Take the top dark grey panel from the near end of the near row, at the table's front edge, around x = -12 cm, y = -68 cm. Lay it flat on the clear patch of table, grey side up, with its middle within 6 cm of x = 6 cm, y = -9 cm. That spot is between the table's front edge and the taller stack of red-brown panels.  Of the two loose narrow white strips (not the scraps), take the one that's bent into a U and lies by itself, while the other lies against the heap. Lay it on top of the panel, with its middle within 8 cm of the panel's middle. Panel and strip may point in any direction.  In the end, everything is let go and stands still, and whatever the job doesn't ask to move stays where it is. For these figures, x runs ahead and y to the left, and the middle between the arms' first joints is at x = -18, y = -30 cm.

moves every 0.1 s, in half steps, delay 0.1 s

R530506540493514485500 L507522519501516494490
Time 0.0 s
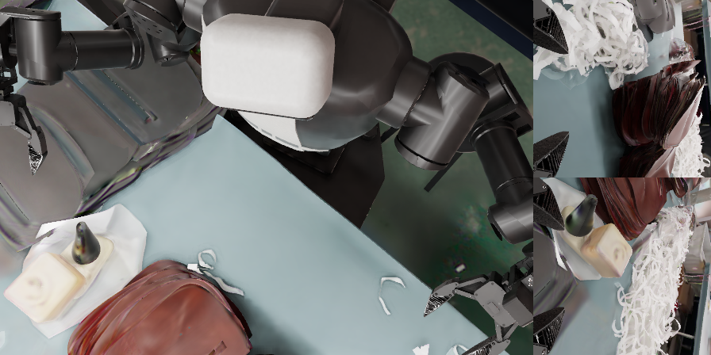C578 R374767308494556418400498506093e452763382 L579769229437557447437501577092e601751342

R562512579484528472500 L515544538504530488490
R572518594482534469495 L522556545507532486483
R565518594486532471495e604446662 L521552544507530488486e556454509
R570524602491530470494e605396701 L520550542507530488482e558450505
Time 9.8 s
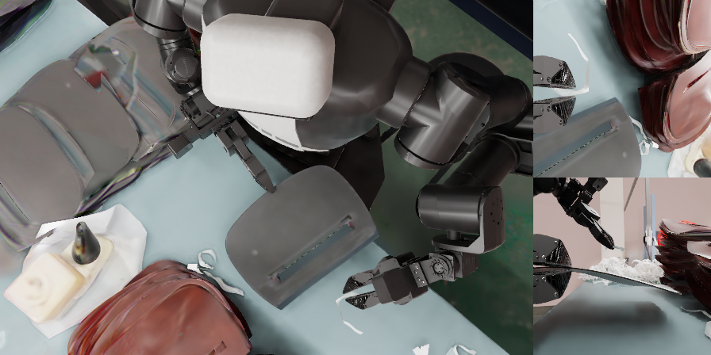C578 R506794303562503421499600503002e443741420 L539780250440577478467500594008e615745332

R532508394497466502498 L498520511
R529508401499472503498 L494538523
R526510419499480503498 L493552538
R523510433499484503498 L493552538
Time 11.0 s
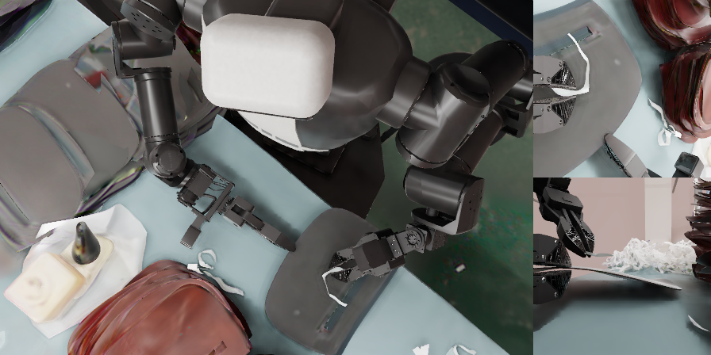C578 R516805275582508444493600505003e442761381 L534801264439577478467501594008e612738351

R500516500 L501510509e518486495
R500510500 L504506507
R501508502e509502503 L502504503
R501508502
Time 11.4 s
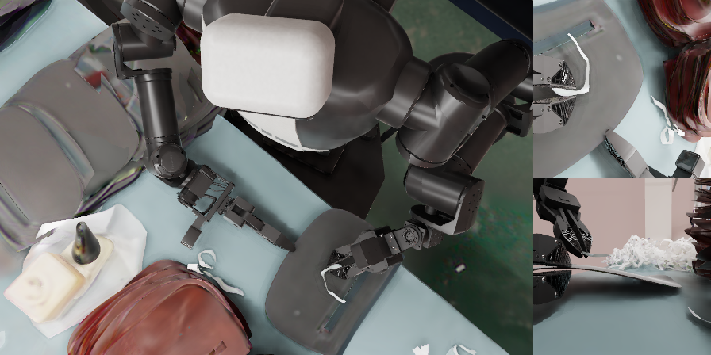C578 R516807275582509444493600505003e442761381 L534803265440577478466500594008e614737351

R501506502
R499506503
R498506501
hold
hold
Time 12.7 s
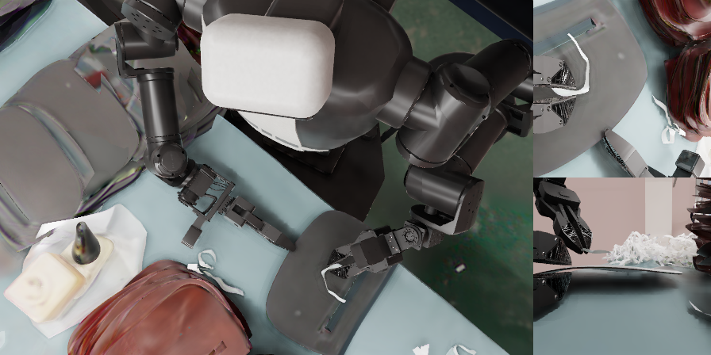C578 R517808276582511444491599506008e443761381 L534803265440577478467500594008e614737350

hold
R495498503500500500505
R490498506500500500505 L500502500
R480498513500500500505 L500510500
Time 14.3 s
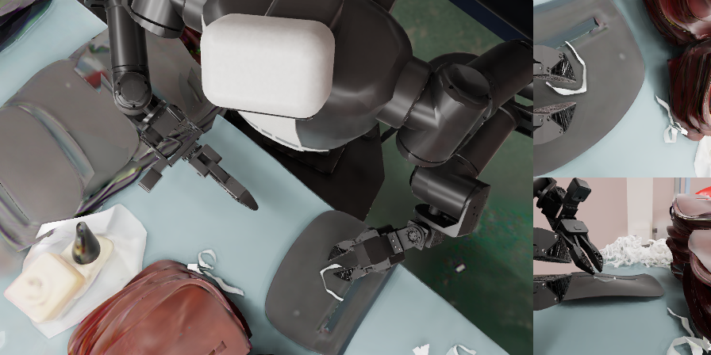C578 R495789297572523435483597516013e433742413 L536803266439577479467499594025e617734349

R498498504 L548426467
L555426460
L552428459
L541448467
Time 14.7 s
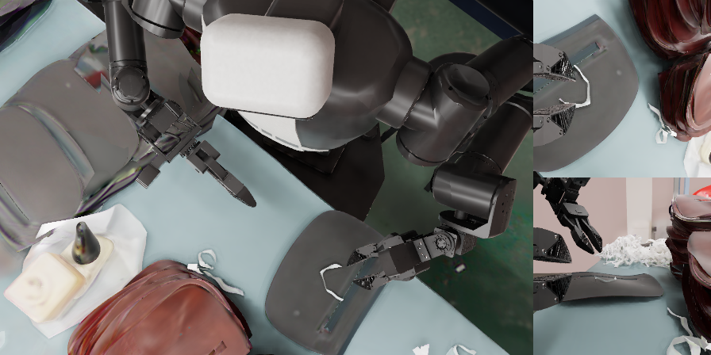C578 R495788298572524435482597516013e432741415 L545790261439577480467499595027e620731349

L528462473
L513480487
L503490491
L500496496
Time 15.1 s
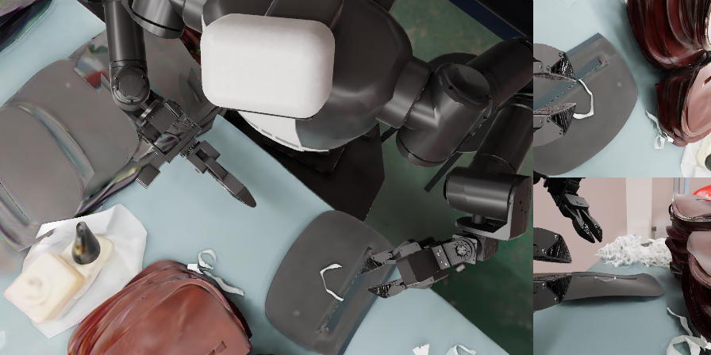C578 R495788298572524435482597516013e432741415 L550784257440577478467500594027e620731348

L498496497
hold
hold
hold
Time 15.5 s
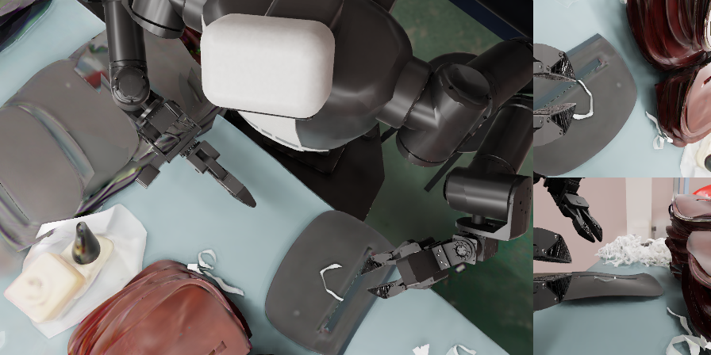C578 R495788298572524435482597516013e432741415 L550784257440577478466500594027e620731348

hold
hold
hold
hold
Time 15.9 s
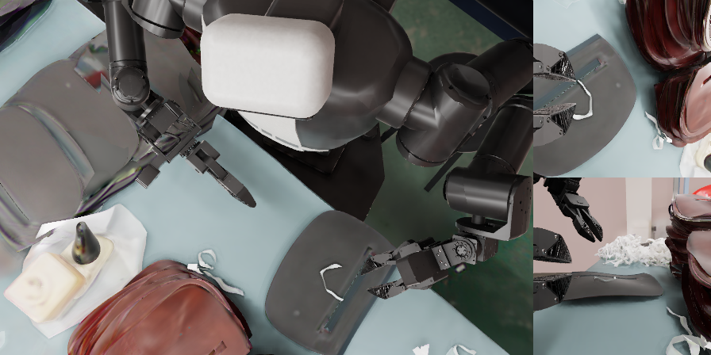C578 R495788298572524435482597516013e432741415 L550784257440577478467501594027e620732348

hold
hold
hold
hold
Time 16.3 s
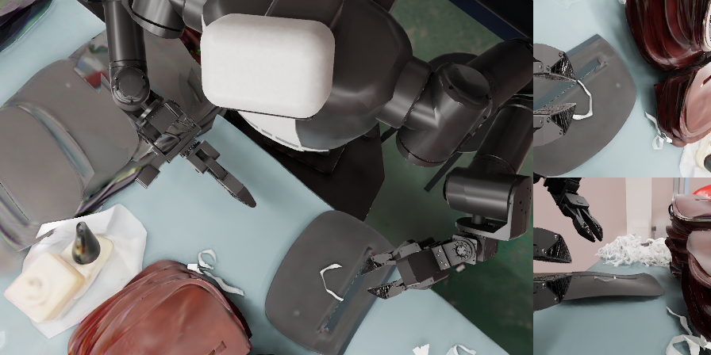C578 R495788298572524435482597516013e432741415 L550784257440577478467501594027e620732348

done
